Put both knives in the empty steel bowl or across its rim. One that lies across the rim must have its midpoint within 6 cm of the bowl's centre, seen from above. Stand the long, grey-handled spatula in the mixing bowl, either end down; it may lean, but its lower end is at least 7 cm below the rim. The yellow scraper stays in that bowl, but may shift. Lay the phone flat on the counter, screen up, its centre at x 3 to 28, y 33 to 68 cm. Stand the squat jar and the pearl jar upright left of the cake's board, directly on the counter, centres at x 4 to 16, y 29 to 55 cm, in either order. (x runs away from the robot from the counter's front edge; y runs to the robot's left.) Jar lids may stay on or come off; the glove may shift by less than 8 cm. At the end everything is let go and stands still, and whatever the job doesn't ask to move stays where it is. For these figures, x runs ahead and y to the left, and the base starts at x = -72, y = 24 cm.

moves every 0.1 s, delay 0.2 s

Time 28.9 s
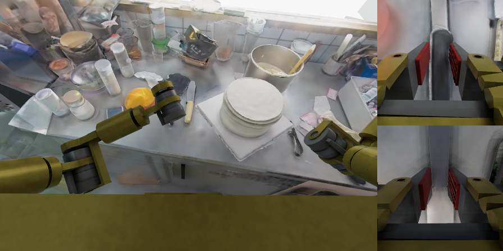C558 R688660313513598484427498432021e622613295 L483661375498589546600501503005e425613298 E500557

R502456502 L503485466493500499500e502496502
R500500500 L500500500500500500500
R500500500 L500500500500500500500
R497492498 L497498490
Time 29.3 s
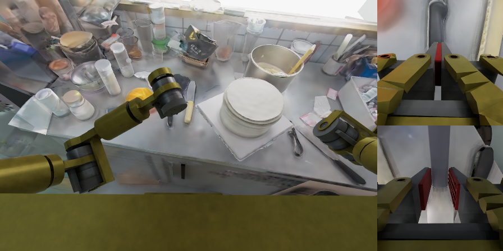C558 R688648313514598484427499432021e625607299 L484656366499592538600500503000e427610299 E500557

R502492501 L502498495
hold
hold
L499502504503500500540
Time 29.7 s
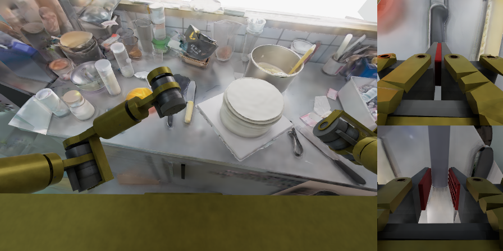C558 R688645314514598484427499432021e625607299 L484655364499593538600500503000e426611300 E500557

L498503509505501500540
L497504511507501501540
L497504513508501501524
L498506514508501500510
L497507514508501500505
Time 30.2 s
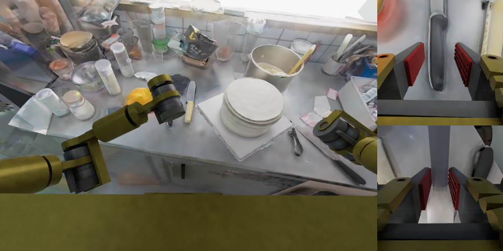C558 R688645314514598484427499432021e625607299 L483656369499589546600500502044e424613299 E500557

L498512512505501501500
L498517511
L498514509
L499510507e503505494
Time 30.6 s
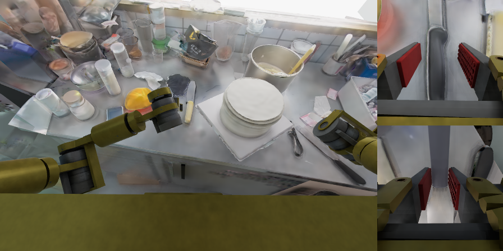C558 R688645314514598484427499432021e625607299 L483660374500585553600500500047e421615298 E500557

L500506504500500500460e505506493
L501504500500500499460
L500501500500500500463
L499500500500500500471
